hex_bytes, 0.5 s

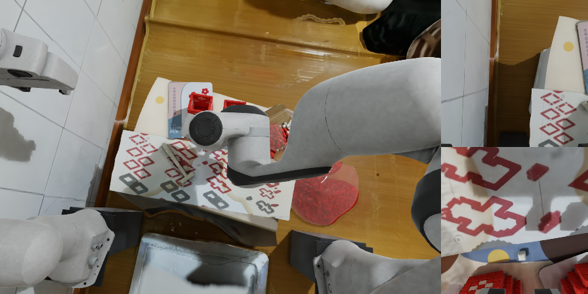R -8 739 223, 7 97 23, -94 -1 34, 18. L -391 493 263, 1 100 2, 100 -1 -8, 78. Camera 806, 0 97 25, 100 0 0

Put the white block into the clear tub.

807800800800800800C57800800800800800800000
